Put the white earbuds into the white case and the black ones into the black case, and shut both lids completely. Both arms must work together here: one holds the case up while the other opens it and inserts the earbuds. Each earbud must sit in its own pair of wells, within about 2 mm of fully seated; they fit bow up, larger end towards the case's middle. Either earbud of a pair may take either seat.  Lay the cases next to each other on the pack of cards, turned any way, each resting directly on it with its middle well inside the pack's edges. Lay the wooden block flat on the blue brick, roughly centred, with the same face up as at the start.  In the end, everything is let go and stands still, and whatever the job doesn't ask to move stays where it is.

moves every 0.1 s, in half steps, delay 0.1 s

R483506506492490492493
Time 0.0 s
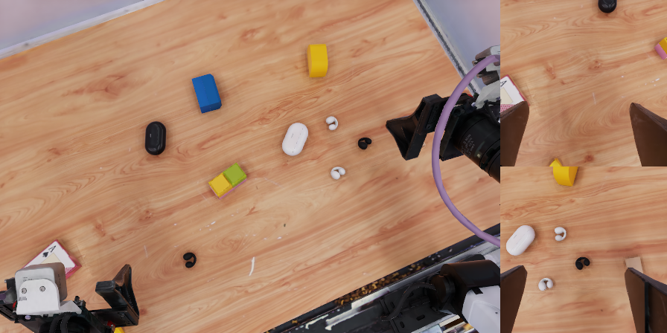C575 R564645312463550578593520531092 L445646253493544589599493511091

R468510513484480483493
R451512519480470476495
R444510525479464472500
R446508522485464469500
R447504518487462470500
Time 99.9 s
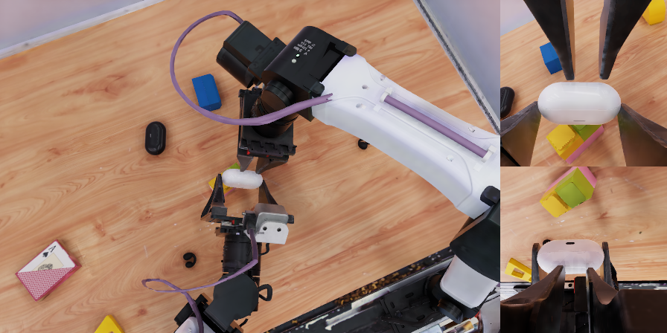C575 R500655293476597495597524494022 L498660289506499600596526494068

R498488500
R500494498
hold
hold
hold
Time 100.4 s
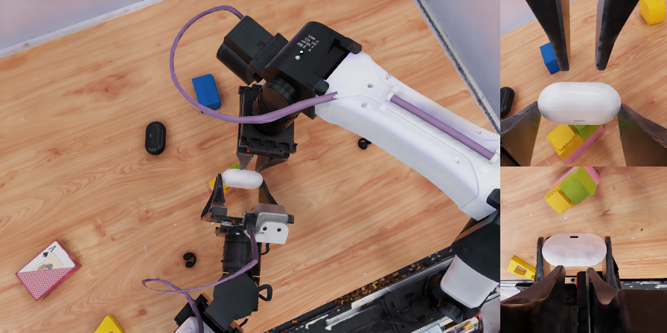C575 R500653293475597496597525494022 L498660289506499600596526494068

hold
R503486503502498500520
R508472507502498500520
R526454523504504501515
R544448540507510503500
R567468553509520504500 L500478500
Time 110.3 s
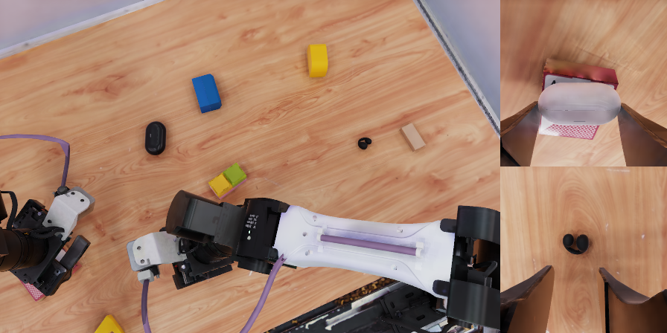C575 R476678257443580480466499594041 L417680257511598514582499443068

L498506500
L500504500
R498498500500500500540 L500504500500500500514
R498498500500500500540 L500502500500500500514
R498498500500500500532 L500500500500500500512
R498498500500500500505 L502490502
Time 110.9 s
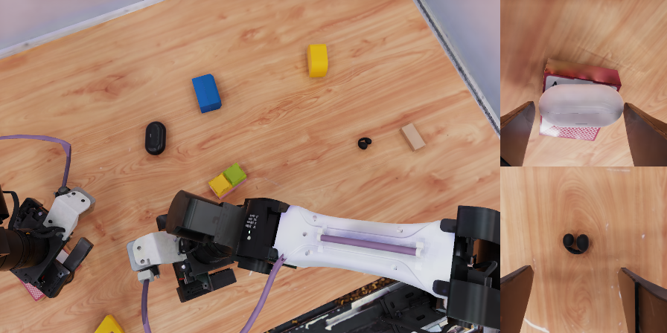C575 R477679257443580480466499594080 L416681256510599513583499443080

L508458490
L513432477
R498496500 L519410467
R480490523500504500500 L522386460
R461484545500508500500 L522378458
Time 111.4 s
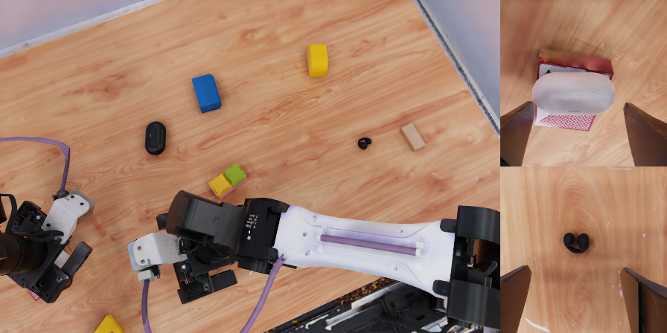C575 R477678257443580480466500594084 L417677254509599512583499444081

R446480563502510500500 L524380458
R451498576501512496500 L524386452
R466516579497514488500 L529390445
R474520577497512486500 L530392442
R473516582497512488500 L525386454
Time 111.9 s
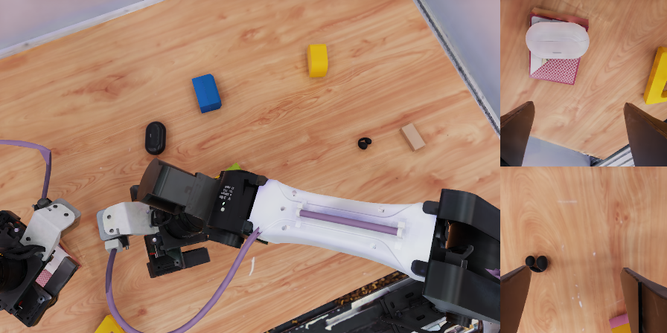C575 R465672267439578484472498596084 L419660248509599514583501444081

R476512585497512488500 L517382467
R479514580497512488500 L513386477502502498500
R486520583497512488500 L501412506
R491524582497512488500 L492440528499502496500
R496526583497512488500 L484460547
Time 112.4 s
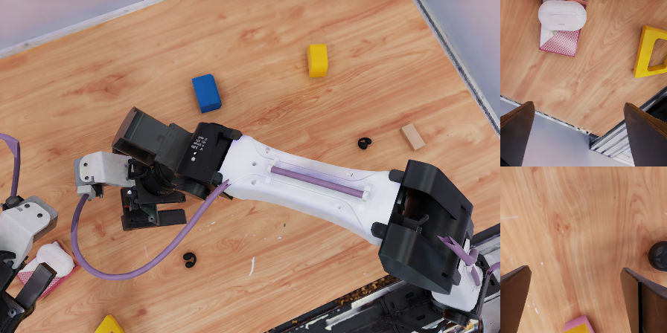C575 R458669283439579489480498598084 L419643247508598517583503444081

R499526588497514488500 L481494553
R502528592497514488500 L480516549
R505530589495514489500 L483528543
R513538589495514487500 L486544532506502499500
R521542587495514487500 L492556520508502500500
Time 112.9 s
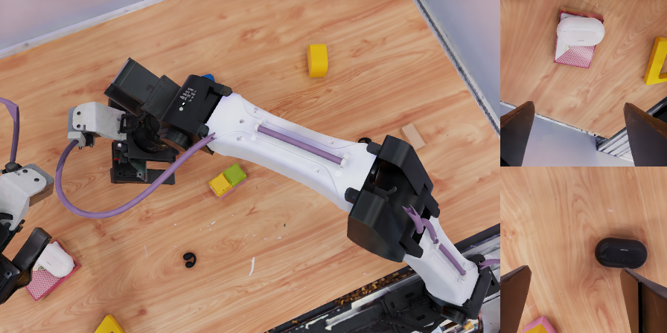C575 R454668300439579495489498599084 L416647257510599512583499444081

R524544581495512487500 L497562507508502498500
R523542558495508487500 L499540504508502500500
R519540533495504489500 L498524509513502501500
R519540512496502491500 L498518509513502501500
R515540503496500491500 L500520500510502500500
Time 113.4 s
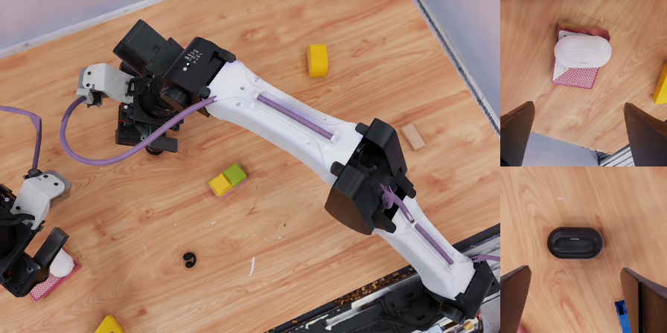C575 R456669314441581499496499600084 L416661257510599510583497444081

R511538504498500492500 L500512500510502500500
R509538504499500494500 L500504502510502500500
R509538504499500494500 L500496502510502500500
R510538506499500494500 L500494502510502500500
R506532507 L500494500508502500500
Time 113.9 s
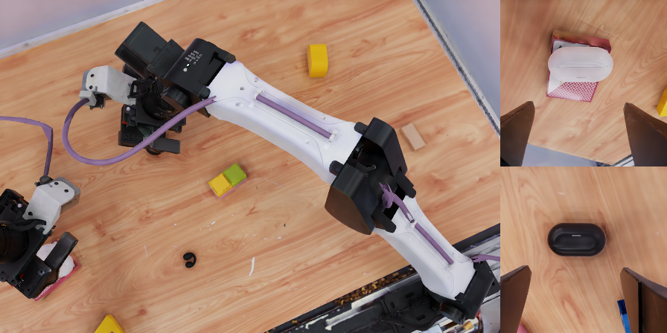C575 R457671313443582498496500600084 L416667256510599509583497444081

R506530509 L502494500508502500500
R504532509 L502492500508502500500
R506532509 L502488500508502500500
R504530509 L500482500508502500500
R506530509 L500478500508502500500
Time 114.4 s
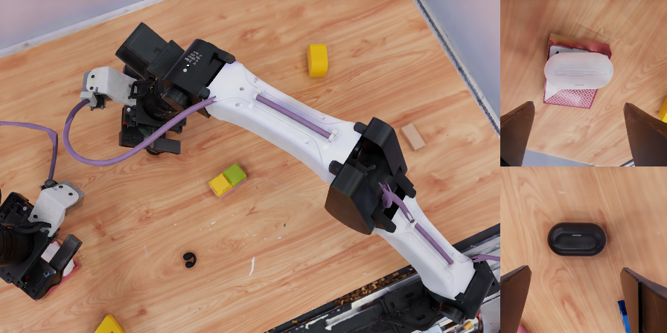C575 R457672313443582498496500600084 L416670256510599509583497444081

R506528509 L500478500508502500500
R506528509 L502478500508502498500
R504526507 L502476500508502498500
R503520505 L502478500508502498500
R501516504 L502482498
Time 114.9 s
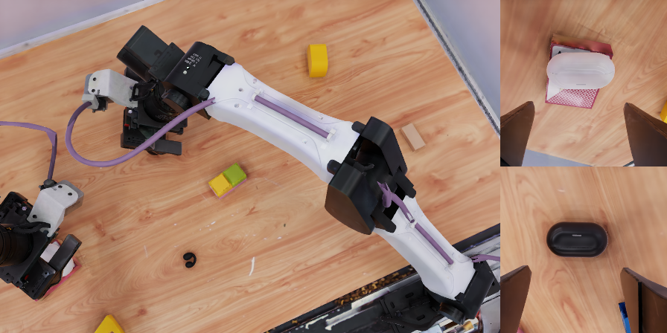C575 R457673313443582498495500600084 L416669256510599512583499444081

R503516503 L502492498
R502512502
R502508502 L504504499
L504504499
hold
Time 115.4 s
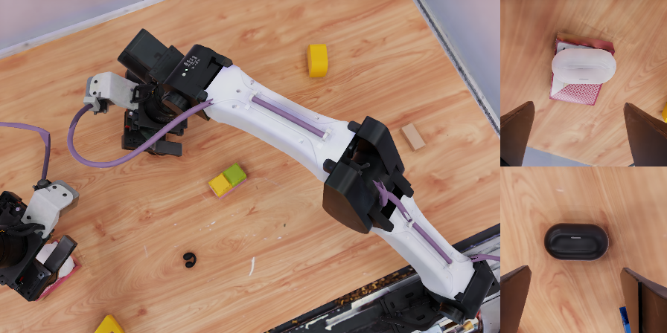C575 R457676313444583497495500600084 L416667256510598515582500443081

hold
R502496502
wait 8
R500496500
R500496500
R500496500
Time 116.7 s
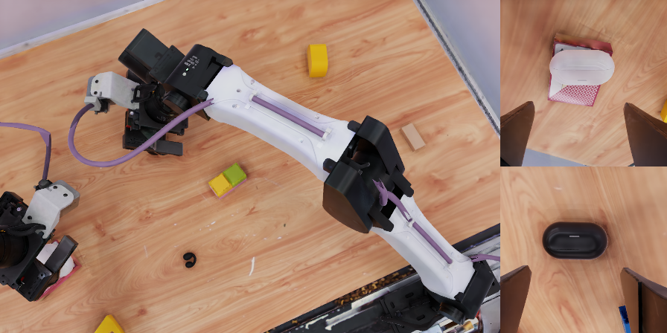C575 R458676314444583498496500600084 L416667256511598514582499443081

R500496500
R491504498500504500500
R483512496498506500500
R479522496
R477530499
R473536500
R473526500
R473520498
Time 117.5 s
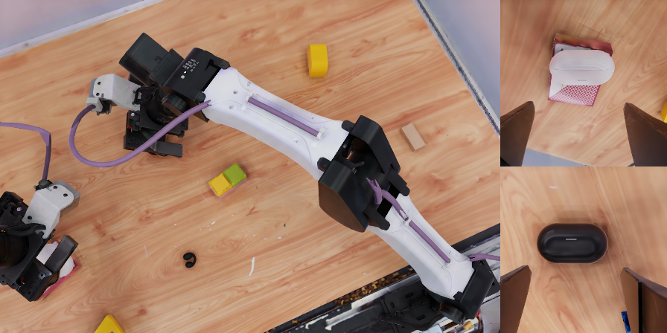C575 R458680314446584498498501600084 L416667256511598514582499443081

R471512496501502506500
R471512496503502505500
R470516494
R472522492
R473526490
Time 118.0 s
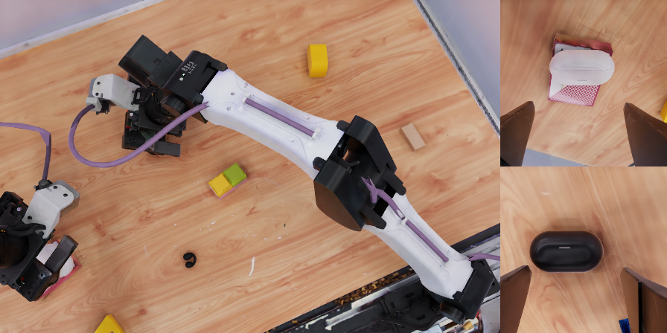C575 R456681315445583499499500600084 L416667256511598514582499443081

R475522489
R477512491
R477504491
R476500491
R477500491
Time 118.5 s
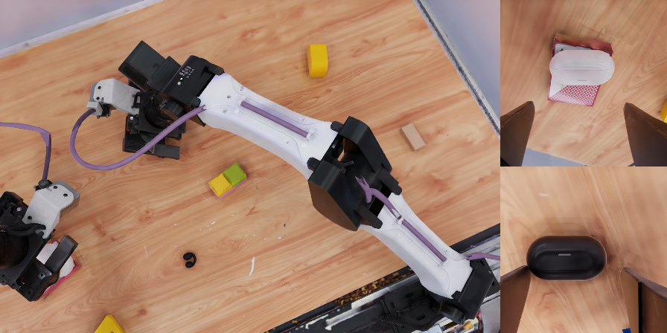C575 R456684315446584499499500600084 L416667256511598514582499443081

R477500491
R479500490
R487502495
R496504499
R501502504
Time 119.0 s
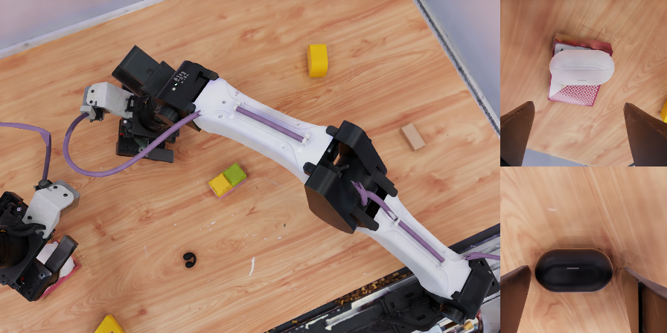C575 R453684313444583499499500600084 L416667256511598514582499443081

R503500505
R503500503
R503500503
R503500503
R503500503
R503500503
R503500503
R503500503
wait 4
R503502497
R503502497
R502502498498498498471
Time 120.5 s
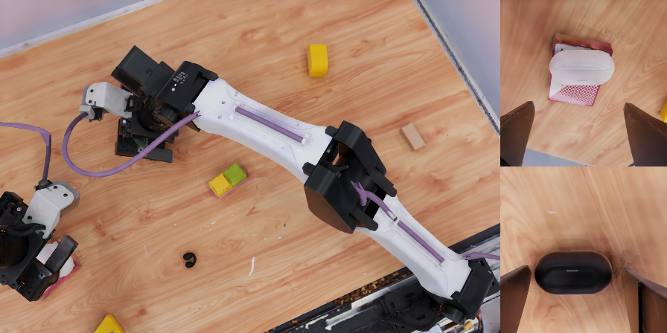C575 R452684313444583500499500600084 L416667256511598514582499443081

R502502500498498500471
R502502498498498500478
R503502495498498500488
R503502495498498500488
R503502495498498500488
R501486496 L496480499508500507500
R501470496 L491462496515498513500
R503450467500486498490 L488444492524498517500
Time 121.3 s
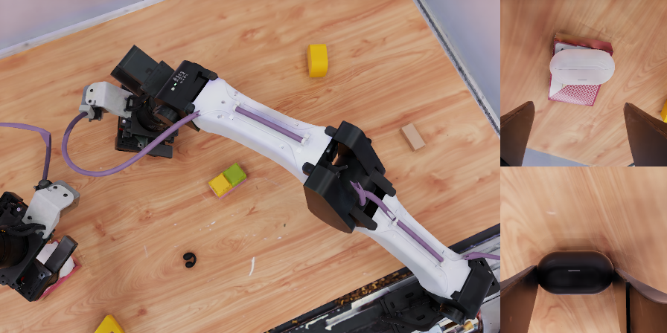C575 R452684313444583499499500600068 L416667256510599514582500443081

R505430438500474498490 L487426495531496522500
R506436415500464502490 L488438501529498518500
R508434396501456504490 L487462507519498512500
R502430395502458510490 L490486510510498506500
R497440404503458514490 L492498510507498503500
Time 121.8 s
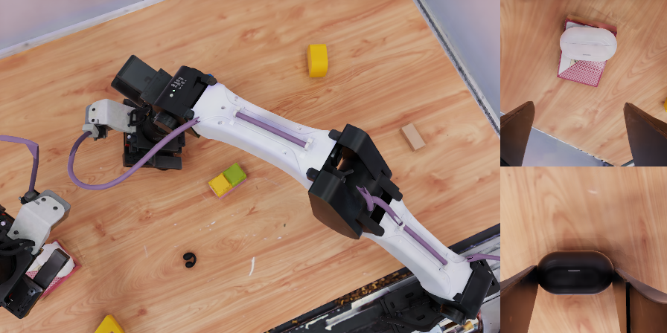C575 R457683304450586490486504599068 L415658253502597525582513444081

R498458418503464516490 L492498512507498503500
R501472432503468514490 L494498511507498503500
R495472442505472515490 L494496510507498503500
R483462459506478517490 L495496507
R478464472506484519490 L497496503
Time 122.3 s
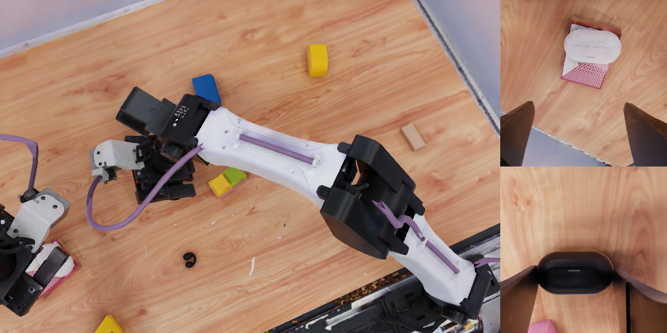C575 R462684291453586480469506595068 L415658254501596526582514445081

R475472481504488518490 L498496500
R479478486503492516490
R481482488503492514490
R483488487502494510490
R485494487502494508490
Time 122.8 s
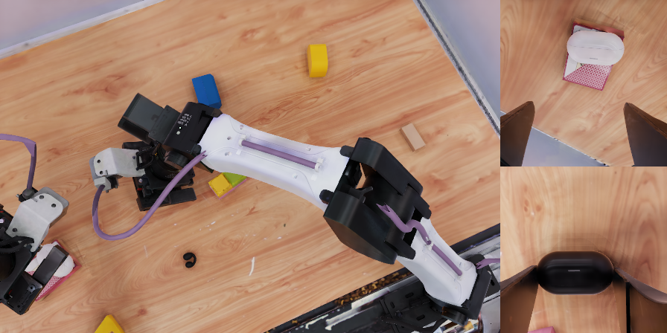C575 R461684289450584479465503594068 L414658255501596527582515445081

R487500487502494508490
R491502486501494506490
R492502483501494504490
R493500485
R495500485
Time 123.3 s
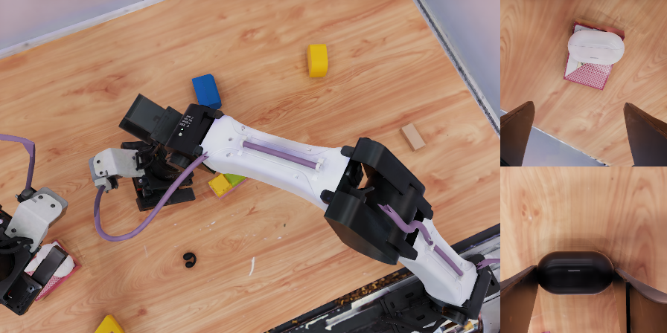C575 R460684289448583480465501594068 L414658255500596528582516446081

R495500485
R495500485
R495500485
R497500484
R497500488
R501500494
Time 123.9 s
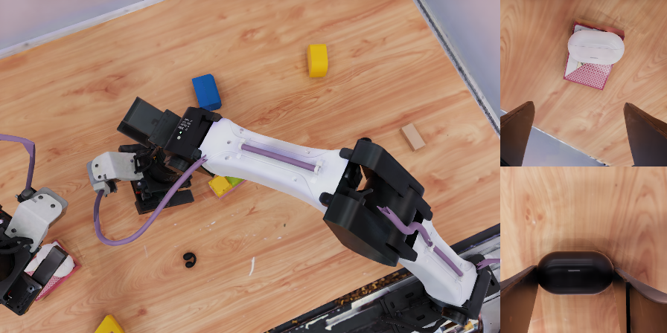C575 R459684288448583479463500593068 L414658255500596528582516446081

R503500495
R503500495
R503500497498500500514
R503498497498500500513
R503496497498500498512
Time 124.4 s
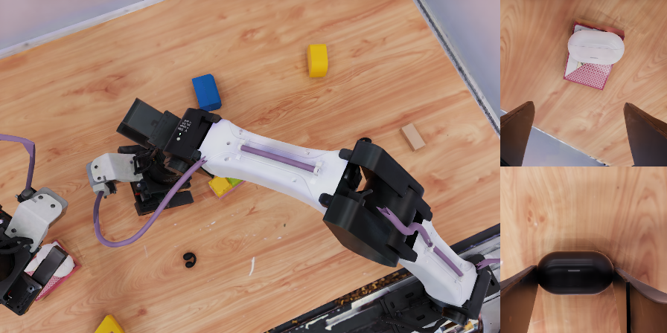C575 R459685287448583479462501593074 L414658255500596528582516446081

R495482503
R500456508
R506432511
R519414531503506503500
R526400552506510507500
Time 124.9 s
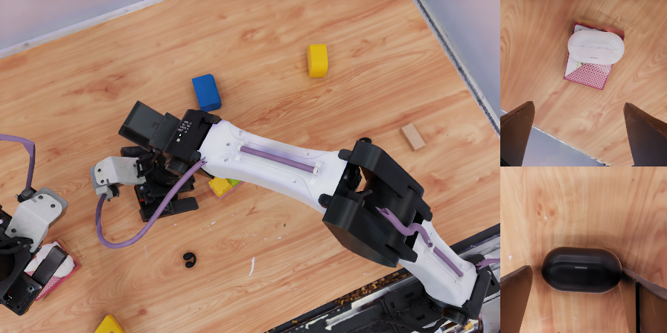C575 R461685286451584476462504592080 L414658255500596528582516446081

R534390572508516510500
R542392589511520512500 L515504521496510499500
R549404600513524512500 L530506545495518497500
R552418599514524509500 L543508564493524495500
R543444573511518506500 L538502561497522497500
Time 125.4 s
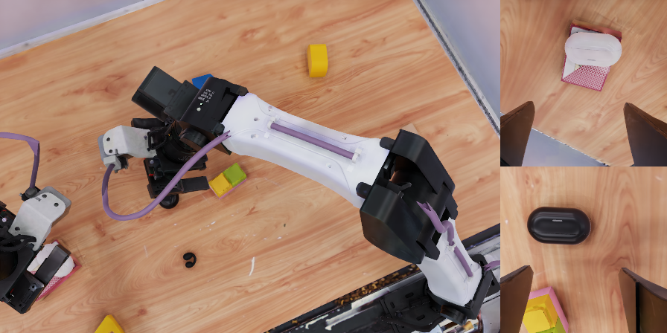C575 R467672295447583482469501595080 L416659256502597525581513443081

R550456571511520502500 L542500562499522496500
R558462575512522499500 L548500561499524496500
R568458587512526499500 L559502575499528496500
R554456576515522501500 L551502563499524496500
R561452581515524503500 L555506555499524494500
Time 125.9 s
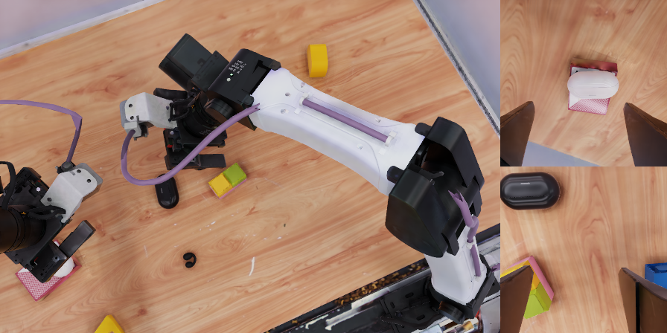C575 R475668305445583489479500598080 L423661266506598521574510433081

R564454578516526500500 L557506553499524494500
R573454582516528500500 L569508565498530492500
R555456572517524502500 L561508554499526494500
R562454578517526502500 L564512549496526493500
R568456577517526502500 L567512545496524493500
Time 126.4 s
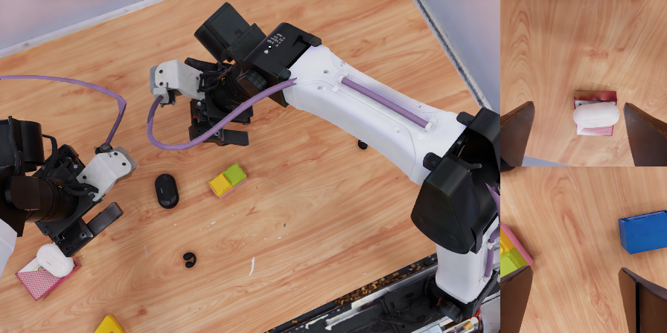C575 R486664315445583498490497599080 L431664275509598517565507425081

R577454581519530502500 L578514555498528492500
R560458569517524502500 L567514543498524492500
R540460559517520502500 L573518541496524493500
R518468543515512503500 L577518542496526493500
R509474531513508501500 L584520547498528492500
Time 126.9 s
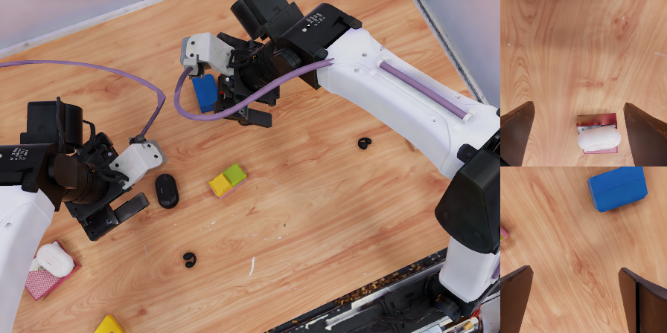C575 R496661323445583506501494600080 L441668281512598513557504418081

R508474529513508501500 L586526538496528493500
R508474529513508501500 L575524526496524493500
R508474529513508501500 L563518525496520493500
R506474527511508504500 L556514522499516494500
R503474522509506504500 L551510519499516494500
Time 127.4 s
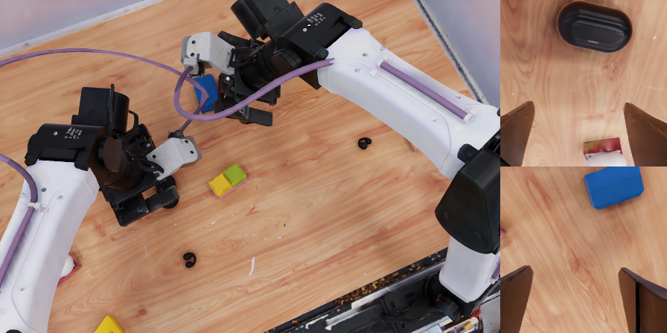C575 R496661324446584508502492600080 L452673286515599508547501412081

R500480516507504505500 L547510516499514494500
R501488512 L542508515501512494500
R500494508 L538506514501512494500
R498498502 L533508511501510494500
L532512514501510494500
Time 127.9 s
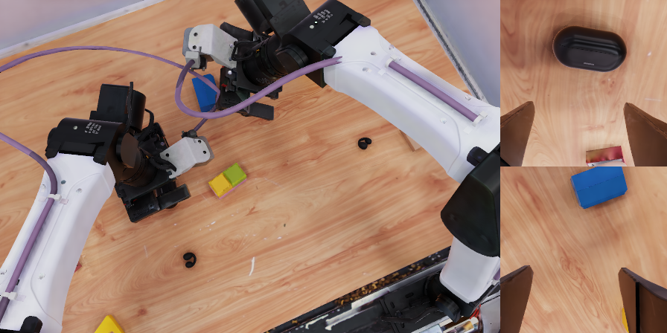C575 R496658326445583512504488599080 L456675288515599507543500410081

R496498499 L532516514501510494500
L530514514501510494500
L529510512501510494500
L527506512503508493500
L527502512503508493500
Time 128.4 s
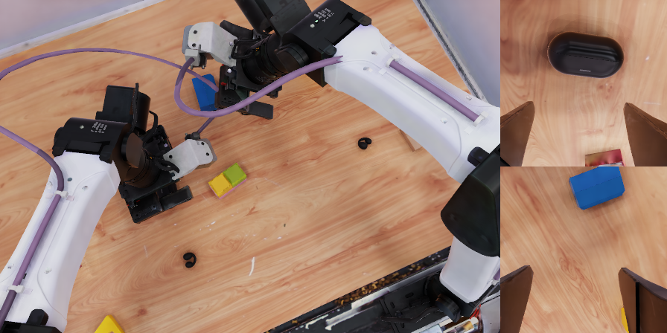C575 R496658326445582513504488599080 L456677287515599505543498410081

R500504498 L527502512503508493500
L527502512503508493500
L523502511503508495500
L517500511503504495500
L508498508
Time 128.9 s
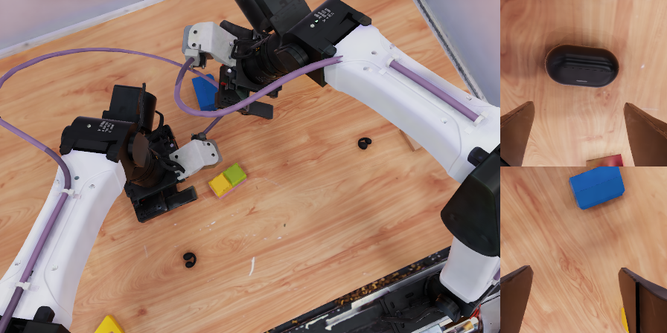C575 R496658326445582513504488599080 L460677288517598504539497408081

L501496506
L499498504
hold
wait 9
L503506497500514502500
L511512494500528502500
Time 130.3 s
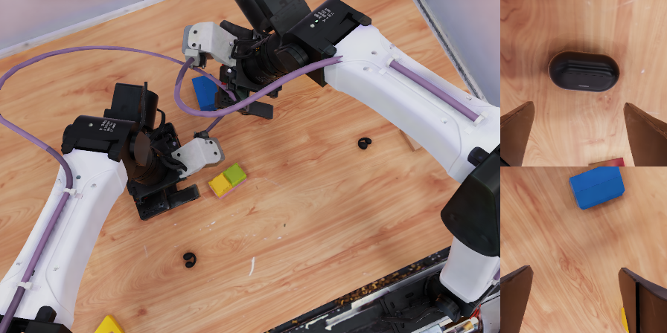C575 R496658326445582513504488599080 L460677289518598505539498408081

L511522494500526502500
L513532493500520500500
L512540489498512500500
L509536486496508501500
L509534486496506501500
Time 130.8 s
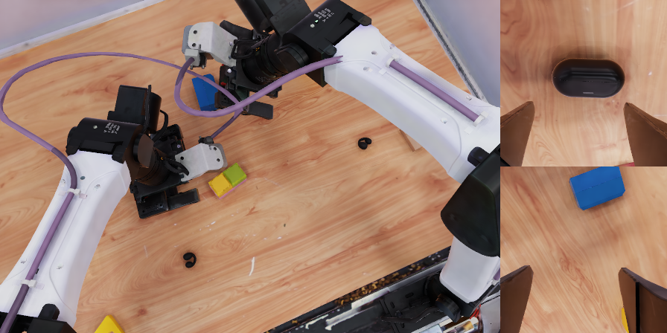C575 R496658326444582513504488599080 L461679290519598506530500405081

L512530487496506501500
L512532487496504501500
L509530486494504501500
L509532484494504501500
L508530482494504501500
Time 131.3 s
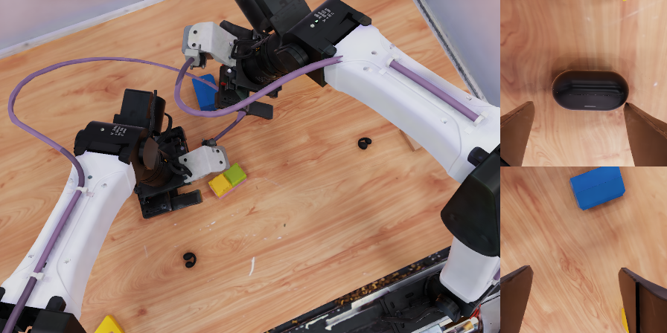C575 R496658326444582512504488599080 L461682290519598506529501404081

L508526482494504501500
L506522482494504501500
L506518482
L506516482
L506514482
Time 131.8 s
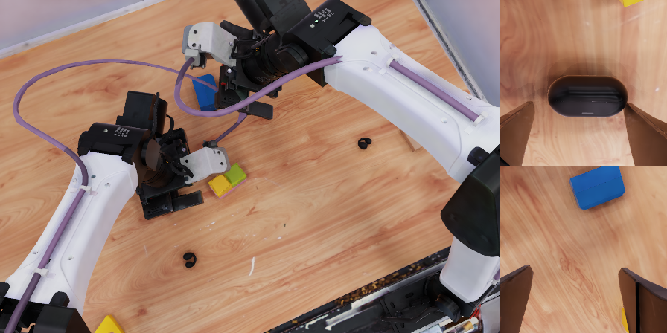C575 R496658326444582512504488599080 L462684290519598506529500404081

L506514482
L505512485
L502508489
L501504496
hold
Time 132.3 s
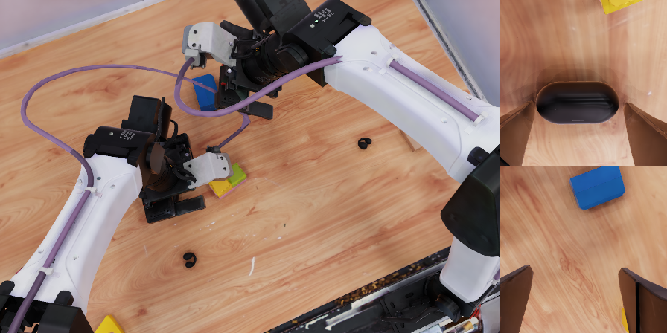C575 R496658326444582512504488599080 L463686288518598504528498404081

hold
hold
R500502500500500498460 L500500500500498500474
R500502500500500498460 L498500500500498500474
R500502500500500498460 L498500500500498500481
R502500500500500500477 L500500498500498500488
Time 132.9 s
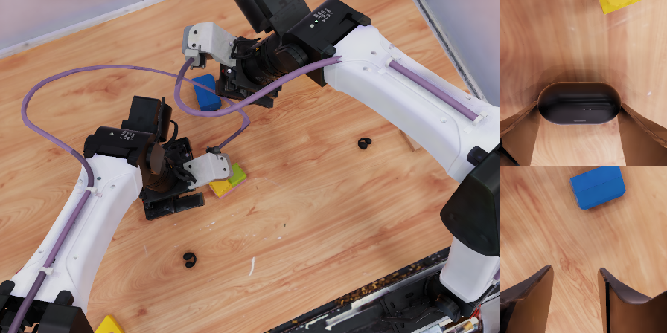C575 R496658326445582512504488599040 L463686288518598504528498404068

R502496502500500500482 L500500498500500500488
R502496502500500500492 L498500498500500500488
R500496500
R498496500
R498494500
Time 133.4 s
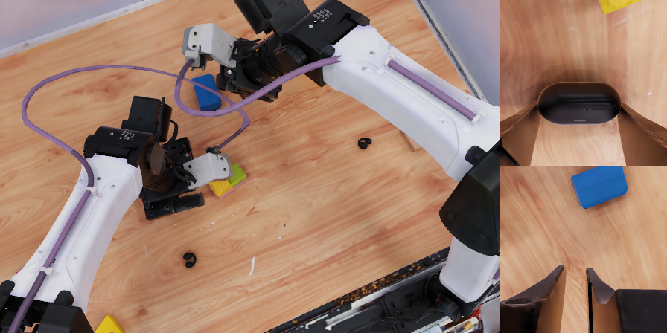C575 R496659326445583512504489599020 L463686288518598504528498404068

R498494502 L496472491
R498496502 L492444481
L490416472
L491418475
L489396476
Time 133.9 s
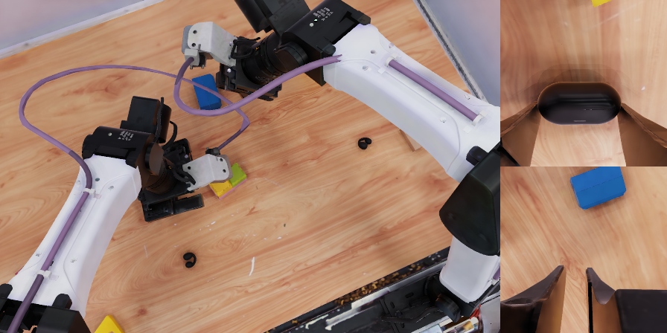C575 R496658326445583512504488599020 L462682286518598502528497404068

L486390474
L483380471
L488394482506500499490
L496386491520494498490
L501386494530490497490
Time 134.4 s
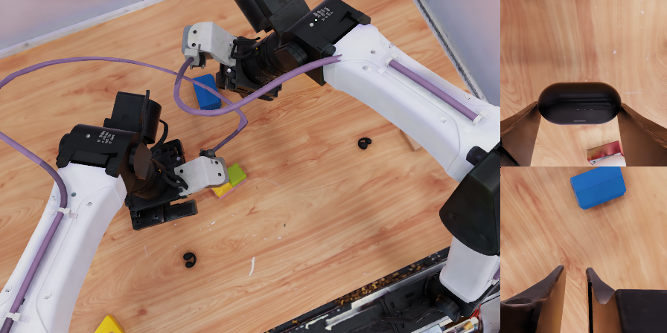C575 R496658326445583512504488599020 L462669282518598503527498404068

R502496491492512500500 L512402510542484495490
R502490481482526500500 L518424527550478493490
R505484474473538498500 L531452548554476492490
R508480470469546497500 L539472567557474489490
R507480466466550495500 L543474576560474485490
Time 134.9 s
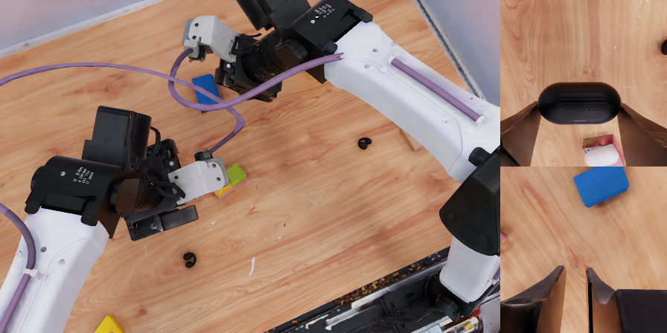C575 R496656325445583512513495599020 L464660281520596522535514407068

R510486461466552493500 L545466582564472482490
R509486459466554493500 L545450584569472477490
R507486459467554491500 L548438586570472472490
R506482460467554491500 L550434579571474468490
R504476462470554492500 L549428575570474466490
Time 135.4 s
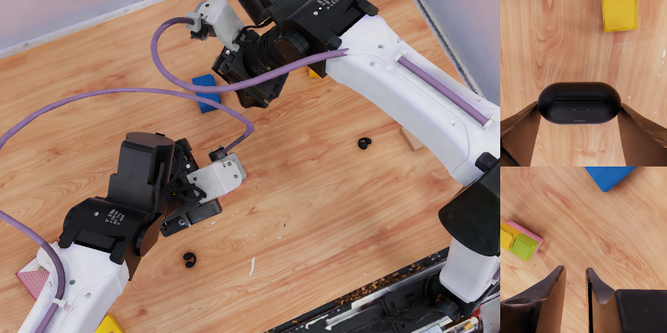C575 R497651319449586510543515589020 L472665288524584549549533420068

R506480462470554492500 L550422569570476464490
R507484459469554490500 L551414565569476460490
R508480461471556490500 L550404559568478456490
R504476462473556490500 L548398551568478454490
R504474464473556490500 L544392543567480452490
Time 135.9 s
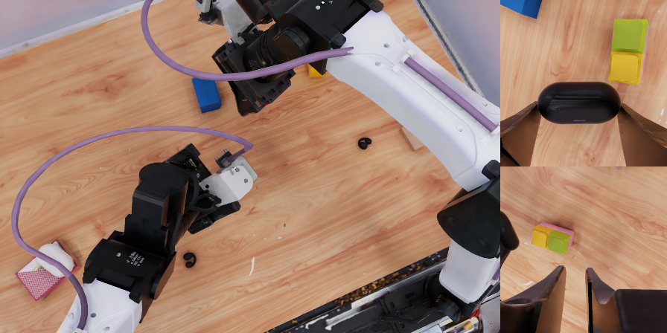C575 R497647314454588508567529569020 L480665291530564571563542435068

R506474464473556490500 L543388538567480450490
R507476466473556490500 L539384530566482447490
R507480466475558489500 L538378524566484445490
R507480466475558489500 L534374517565486443490
R507480466477558489500 L533370511565488441490
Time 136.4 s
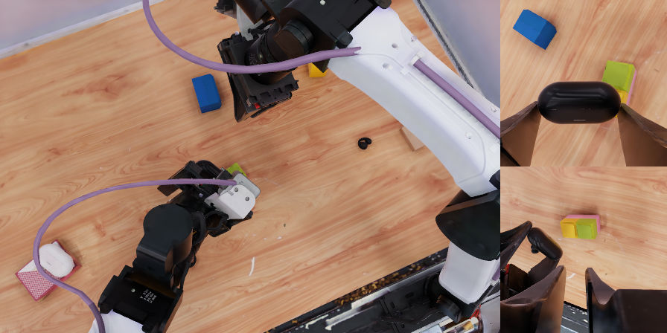C575 R497642309458590507583536543020 L486662291536542584575541448068

R507476468477558489500 L532376514562490439490
R508472470479558490500 L533386517562490437490
R506474472483554489500 L531418540550492450490
R509480476485548489500 L529460557539492463490
R509480477488542490500 L522482565529494475490
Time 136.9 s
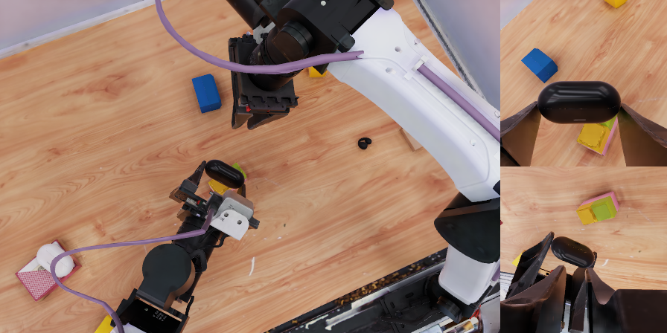C575 R496639305463593505593536511020 L492657291540514591586530458068

R509484484492534492500 L519466559528494479490
R511484483492538492500 L516430552531494481490
R510480479490544490500 L509408541533494481490
R509484476487550488500 L505408534529494481490
R509484474487554488500 L504420530525494484490
